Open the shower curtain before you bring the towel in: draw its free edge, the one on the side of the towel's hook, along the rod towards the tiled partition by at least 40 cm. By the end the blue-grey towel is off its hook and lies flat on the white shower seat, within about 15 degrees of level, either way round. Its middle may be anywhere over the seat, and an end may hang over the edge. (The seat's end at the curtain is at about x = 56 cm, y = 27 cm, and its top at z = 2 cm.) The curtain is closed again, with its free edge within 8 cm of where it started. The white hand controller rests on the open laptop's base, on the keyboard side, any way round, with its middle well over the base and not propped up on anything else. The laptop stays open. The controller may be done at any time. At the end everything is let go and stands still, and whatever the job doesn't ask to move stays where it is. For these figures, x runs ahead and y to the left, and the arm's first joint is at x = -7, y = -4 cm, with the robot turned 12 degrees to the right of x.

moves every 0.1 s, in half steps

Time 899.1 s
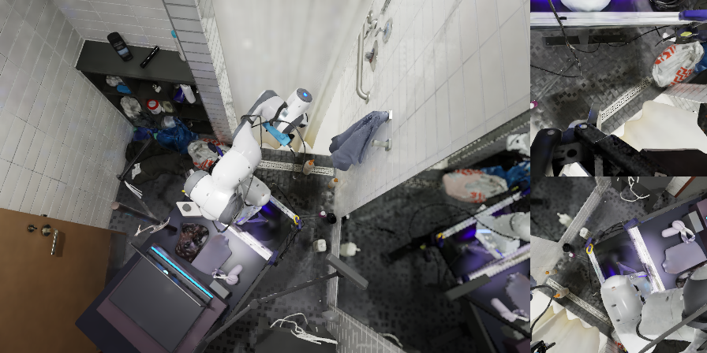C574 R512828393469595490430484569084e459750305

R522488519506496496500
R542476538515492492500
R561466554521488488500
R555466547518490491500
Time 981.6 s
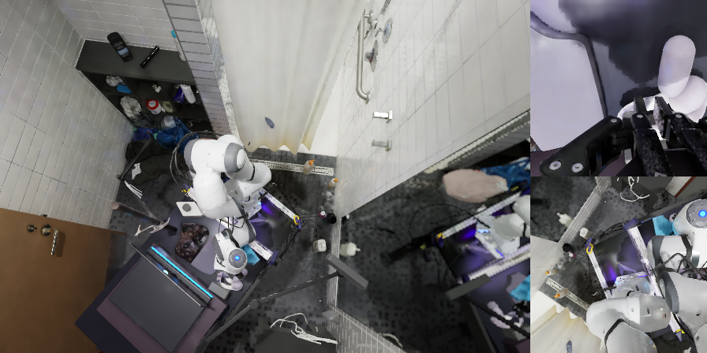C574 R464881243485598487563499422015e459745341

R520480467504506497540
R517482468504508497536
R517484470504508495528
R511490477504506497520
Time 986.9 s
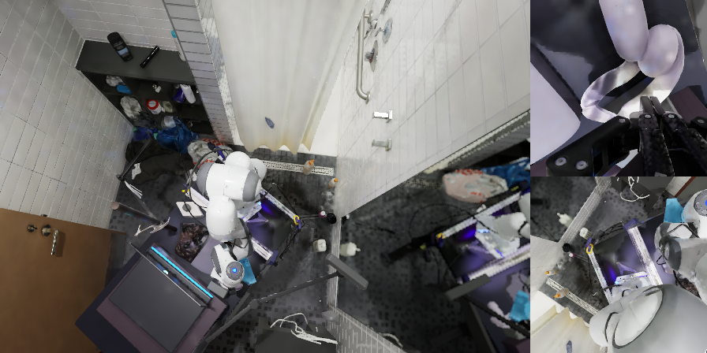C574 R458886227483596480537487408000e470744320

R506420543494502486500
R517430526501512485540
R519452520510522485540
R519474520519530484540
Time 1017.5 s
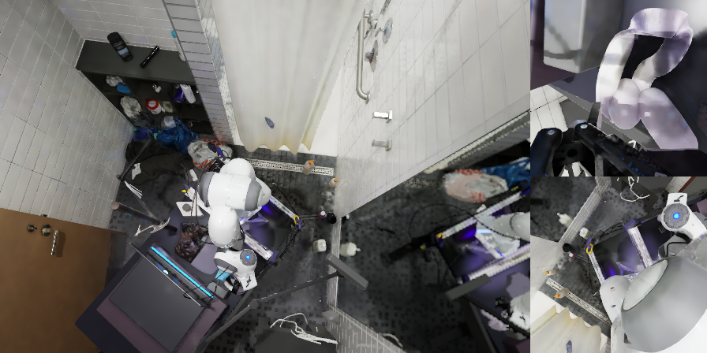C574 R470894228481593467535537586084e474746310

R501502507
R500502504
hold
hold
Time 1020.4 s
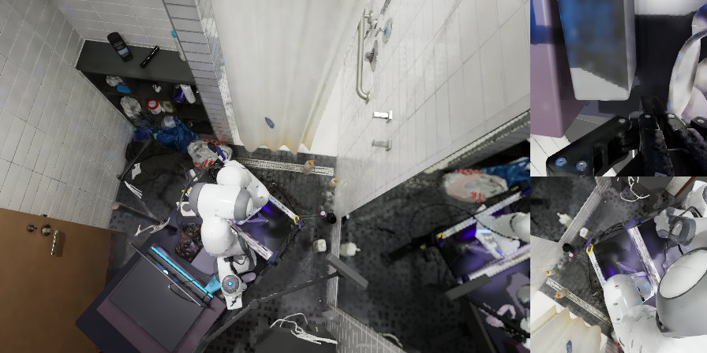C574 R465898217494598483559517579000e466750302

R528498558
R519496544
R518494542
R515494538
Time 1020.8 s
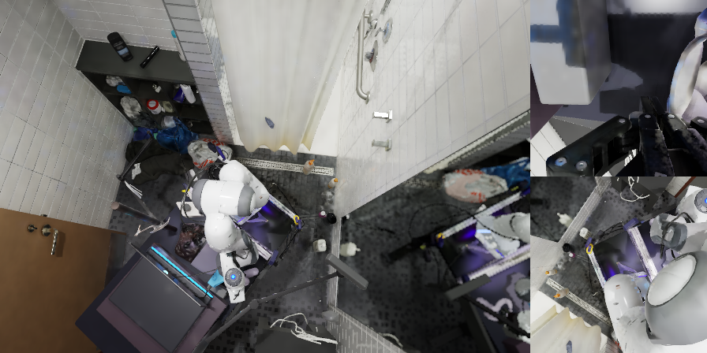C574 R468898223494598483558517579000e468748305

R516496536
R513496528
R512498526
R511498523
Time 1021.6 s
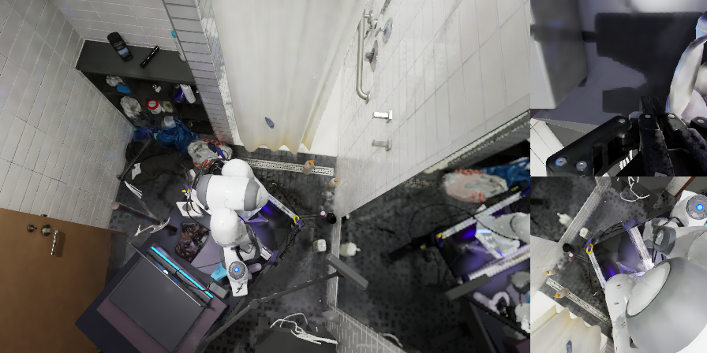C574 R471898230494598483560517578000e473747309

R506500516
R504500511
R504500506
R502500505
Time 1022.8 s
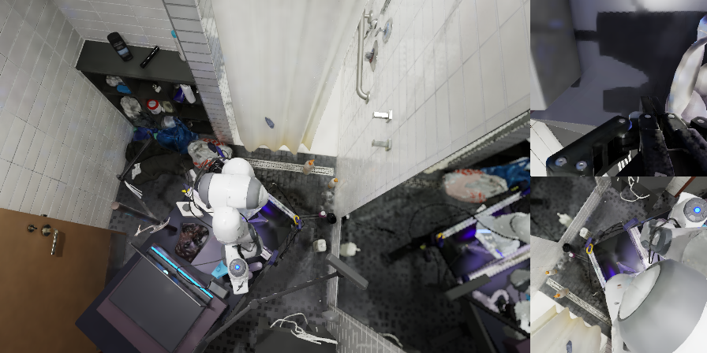C574 R471898232495598483560517578001e475746311

R495458496511500496505
R490440506519500493518e590484557
R490428517527500491510e599484565
R493434532533500482539e579488558
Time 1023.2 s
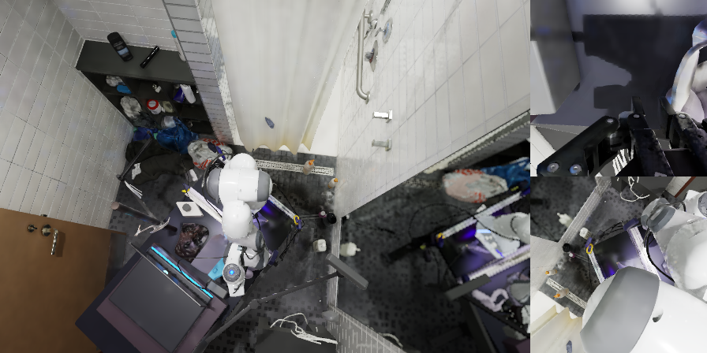C574 R470892234499600492562507578019e482744316

R494444544537500478530
R495462553539500474540
R490478557541502471537
R489496555536504471537
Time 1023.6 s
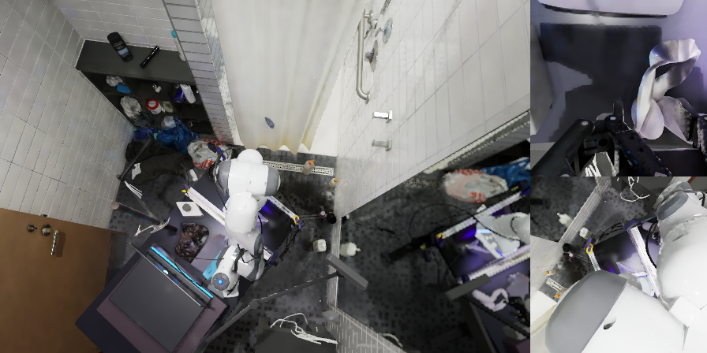C574 R468887243509599511562486577053e488744320

R491506547531504473529
R496514536526502477520
R499512520519500483512
R499512515516500485510
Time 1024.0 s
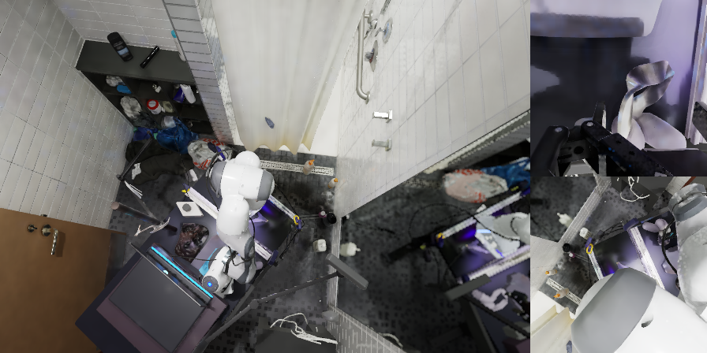C574 R467888250519596521562472573077e483744318

R498510513515500487507
R496508513514500489507
R493508510513500491500
R493508510513500491500
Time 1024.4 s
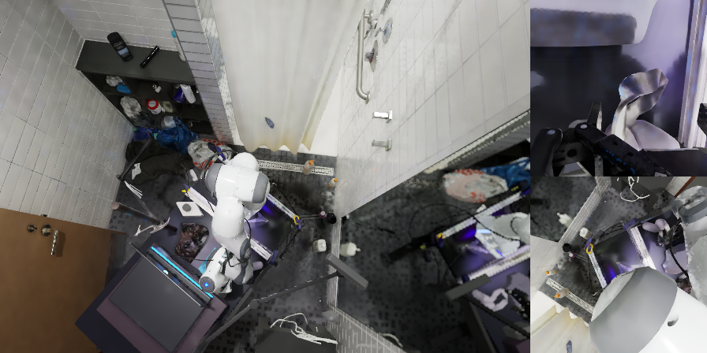C574 R467890253523594525561466572084e479744316

R493508510513500491500
R493508510513500491500
R493504505512500493500
R493502501510498494500
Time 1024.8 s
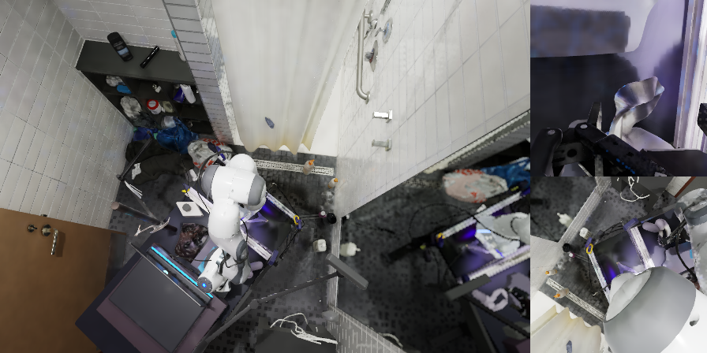C574 R467891255525593528560462571084e476744315

R495500497509498495500
R495498496508500497500
R495498496507500499500
R495496496507500499500
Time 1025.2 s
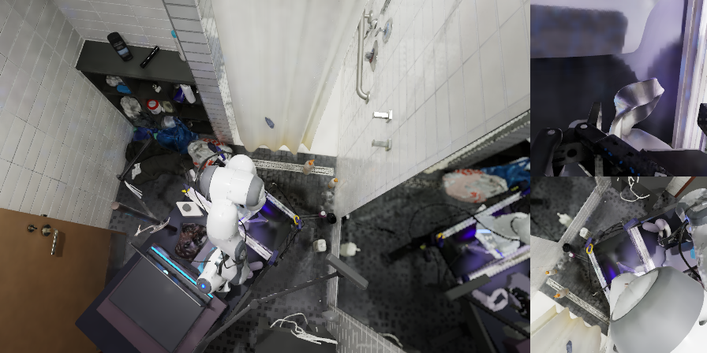C574 R467891255526592529559461571084e475745314

R495498496
R500500496
hold
hold
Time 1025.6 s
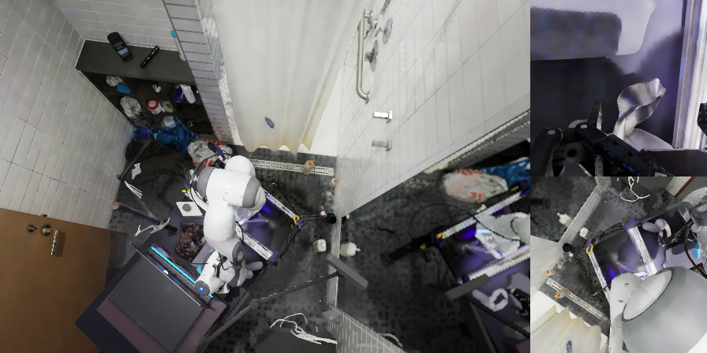C574 R466891254527591531559459569084e473745313

hold
hold
hold
hold
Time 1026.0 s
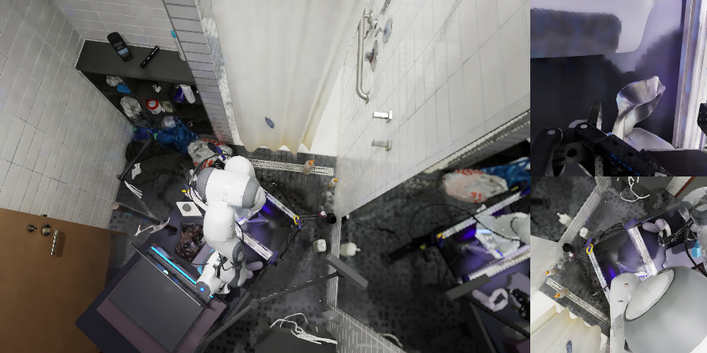C574 R467891254527591532559458569084e472745313

R497498501
R496498503
R496498503
R497498501
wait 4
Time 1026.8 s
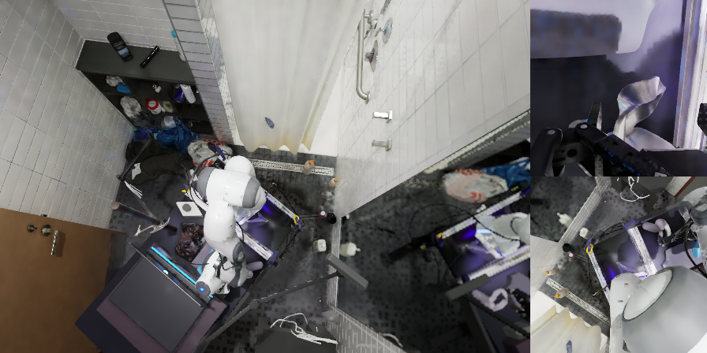C574 R466891254526591531559459569084e473745313

hold
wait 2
R509516504
R515530505
R521542501
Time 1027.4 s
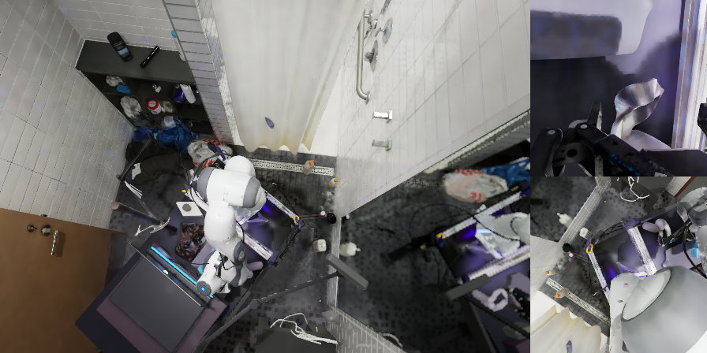C574 R467892255526591532559459569084e472745313

R526550497
R528550491
R529546490
R522536486
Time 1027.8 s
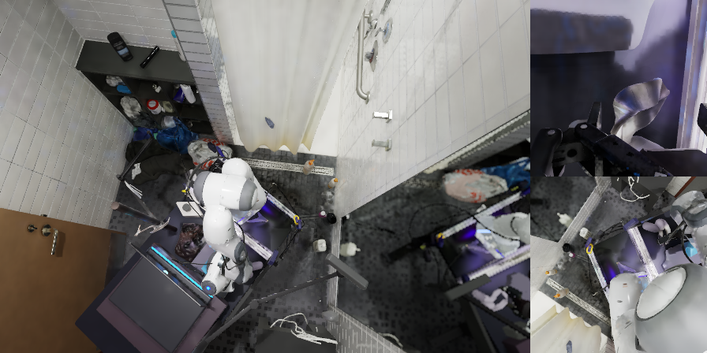C574 R470897256525591533559459570084e470746310

R520532485
R518528486
R518526486
R519526484
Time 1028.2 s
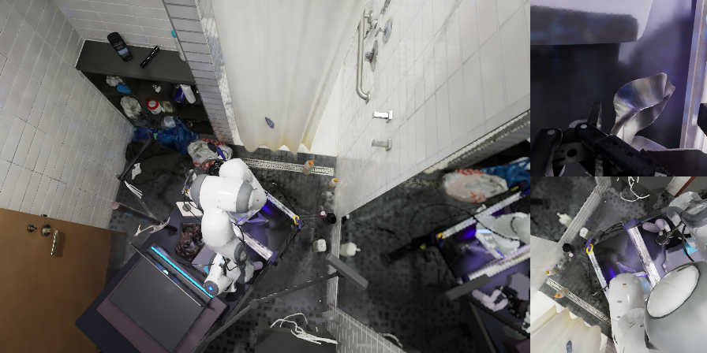C574 R472900255525591533559459570084e467748308

R519526484
R520526485
R516524485
R511520487
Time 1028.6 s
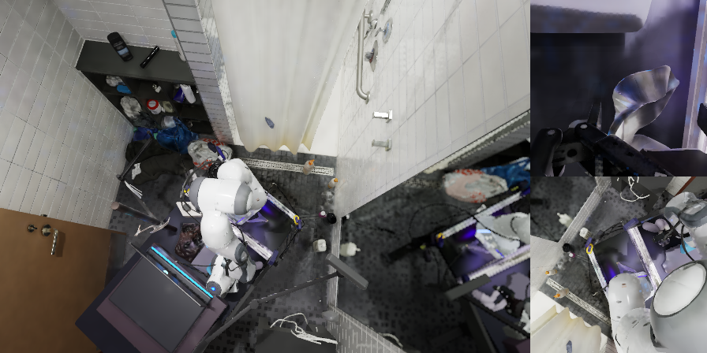C574 R474902255525591533559459570084e466748306

R506516487
R503514488
R503512488
R503512488
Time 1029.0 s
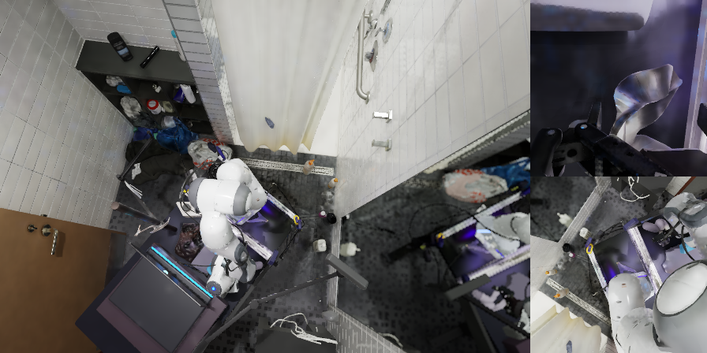C574 R474902254525591532559459570084e465749306

R504510491
R503508493
R503504495
R501500494
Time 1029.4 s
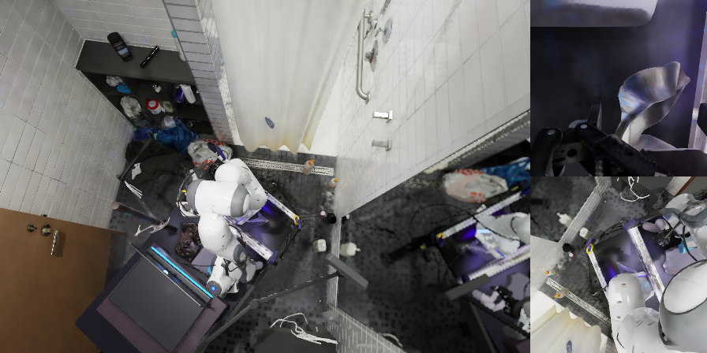C574 R475904254526591531559459569084e463750305

R500498496
hold
hold
hold
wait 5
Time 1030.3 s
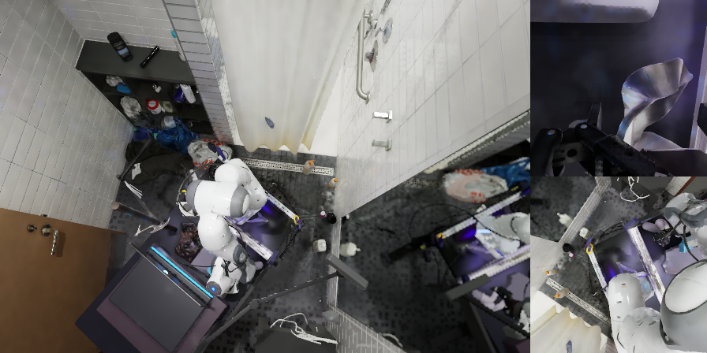C574 R475904253527591531559459569084e463750304

R499498502500500500460
R499498502500500500460
R499498502500500500460
R498500499498500499460
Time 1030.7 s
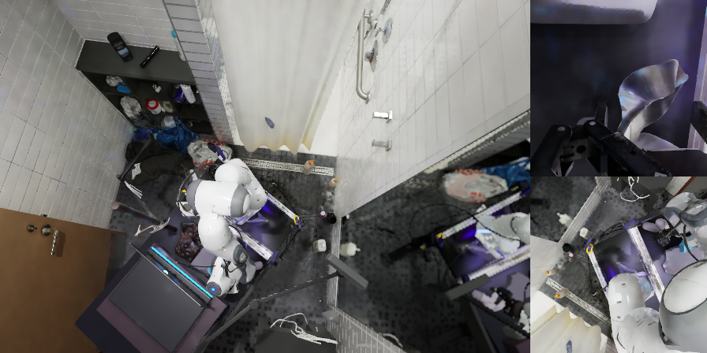C574 R475903253526591532559459569075e463750305

R500502500498500499460
R500502500498500499460
R500502500498500499460
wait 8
R499490502
R499480502
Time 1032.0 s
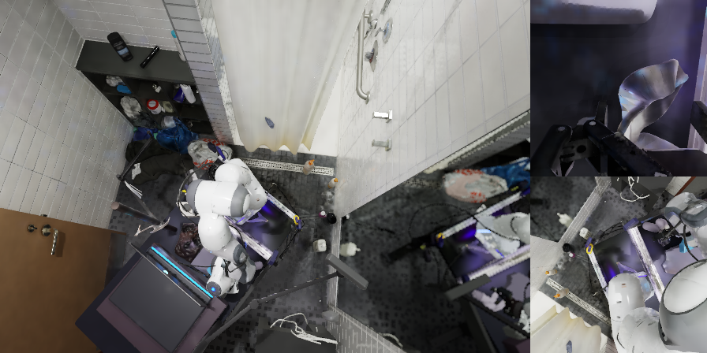C574 R475903253527591532559459569074e463750305

R498470504
R499460506
R500452509
R502448514
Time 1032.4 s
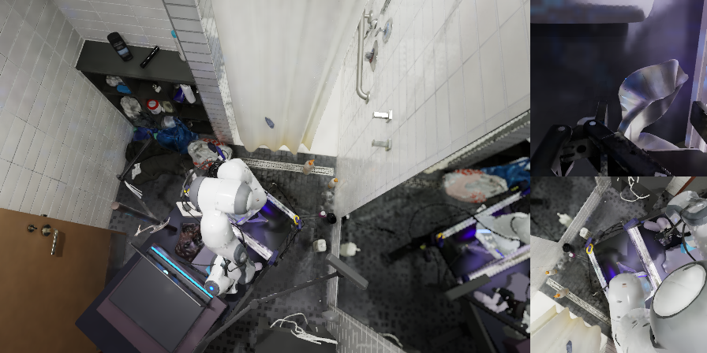C574 R475900252527592529560460569074e466748307

R502456514
R502468514
R502478514
R505482513
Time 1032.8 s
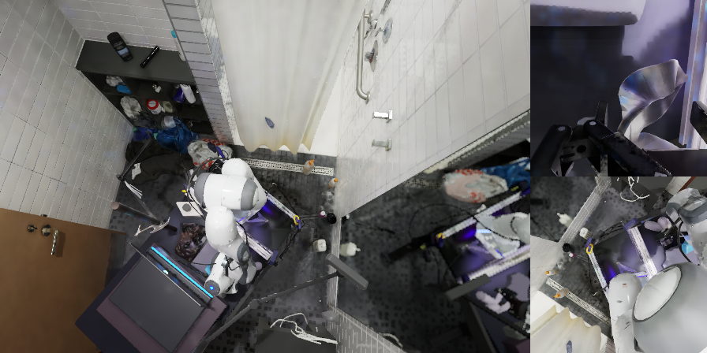C574 R474897253526592529560461570074e470747310

R506484512
R506484510
R504486506
R503490504
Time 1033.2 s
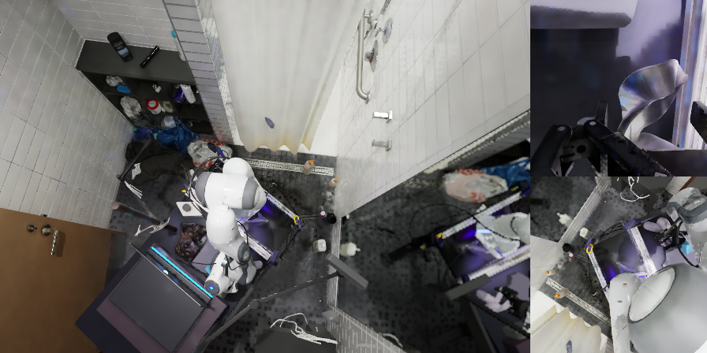C574 R475896254527591531559459569074e471746311

R503494499
hold
hold
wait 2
R491464505496502503490
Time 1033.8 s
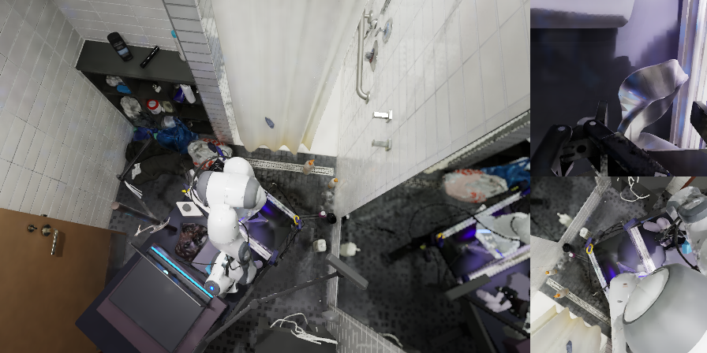C574 R475895254527591531559459569074e474746312

R483426512493502505490
R471392519489502510490
R461372526487500518490
R453364533485500522490
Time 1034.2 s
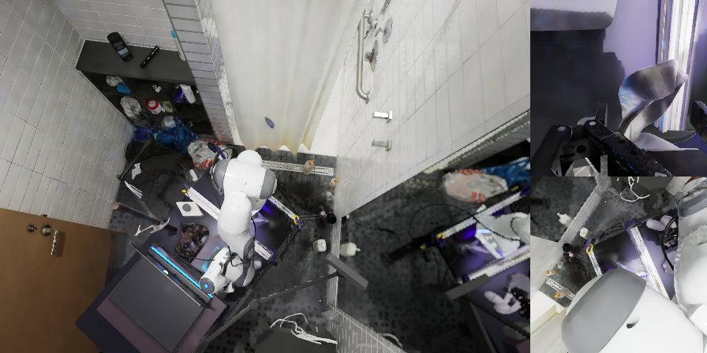C574 R473881255528592528560461570074e488744322

R446364538484500524490
R439364539483502521490
R434364537483504521490
R427366532483506516490e607544582
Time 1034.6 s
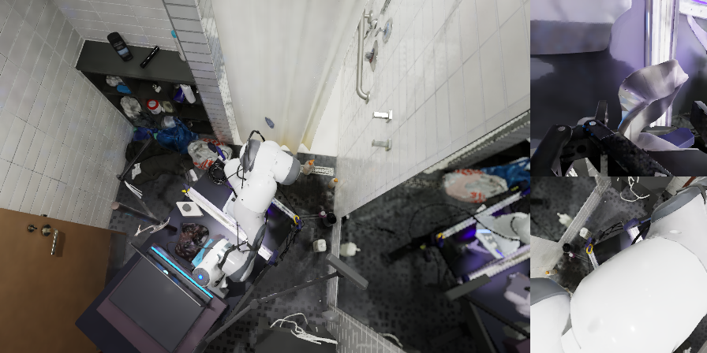C574 R464861259520596521564471571074e509747337

R422366529485506517490e588542558
R415366524486506515490
R408364520489506514490
R404364516491506514490
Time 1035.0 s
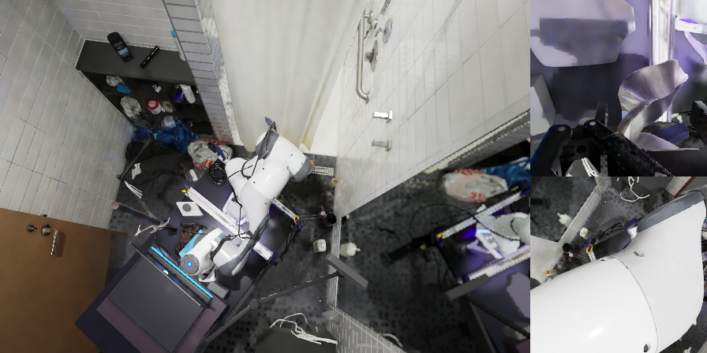C574 R453841262514598513568481571074e520752343

R402364511492506512490e514504471
R399364503496506509490e498496453
R396364499497506507490
R393366493498504508490
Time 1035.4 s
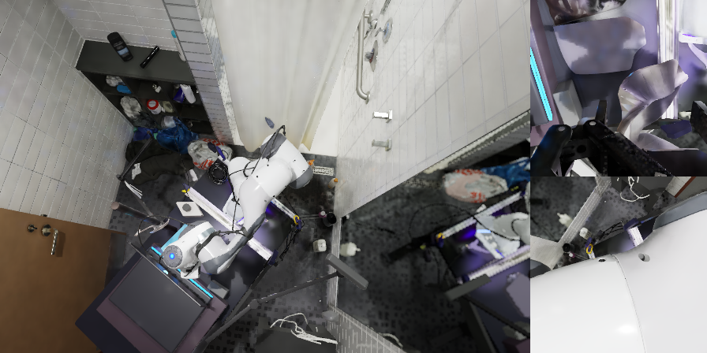C574 R440821263509599508571488570074e521753338

R392368486499504506490
R383378471501504503490e409456432
R374388457501506498490e382452426
R374416448504506497490
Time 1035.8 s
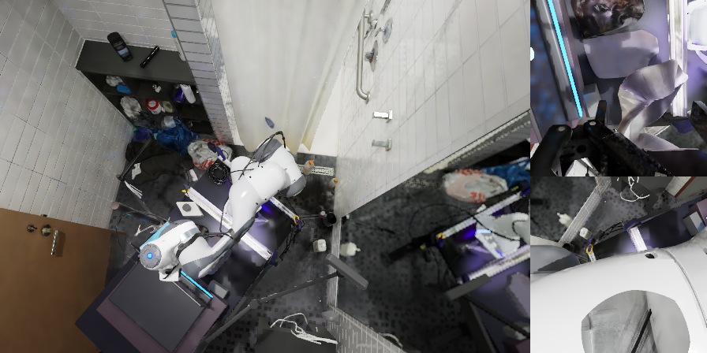C574 R429805261506600505572492568074e516750332

R381440443504504495490
R392456439505504494490
R418470449504504495490
R420478444506506496490
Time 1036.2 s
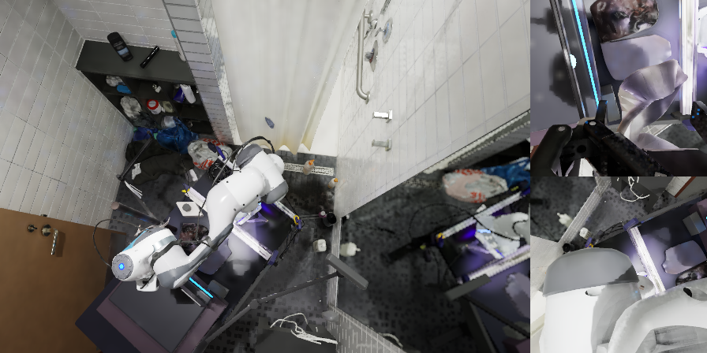C574 R413798253508599506572490568074e498745325

R419484441506508496490
R413488432506508496490
R426490442504508497490
R423494439504508495490
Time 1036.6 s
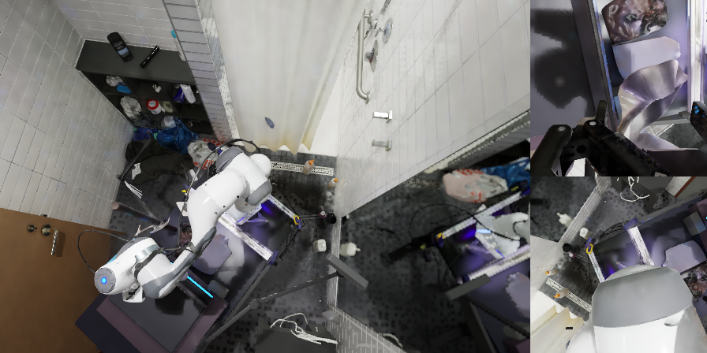C574 R406797247509599508573488567074e485743322

R418496436504508495490
R413498427504508495490
R425498435504508497490
R425502431503508495490
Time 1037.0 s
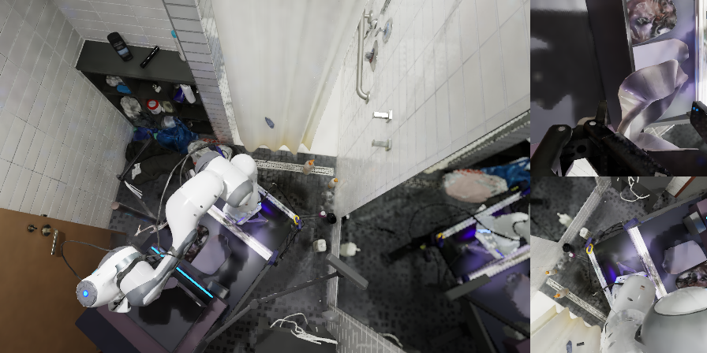C574 R395797240512599510573485566074e466745319

R423504425503508495490
R418506416504510497490
R431506427502508496490
R430520424503510495490e368580437
